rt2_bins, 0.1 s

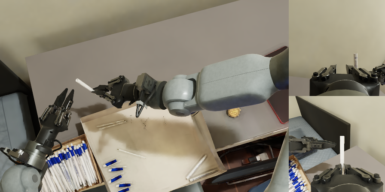R 484 25 211, 44 71 -55, 83 -55 -5, 8. L 500 97 224, 76 -65 -4, -55 -67 50, 27. Camera 152 -24 1248, 25 -8 -96, -32 -95 0

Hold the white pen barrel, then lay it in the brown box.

0 131 132 128 131 127 127 255 128 128 128 128 128 128 181
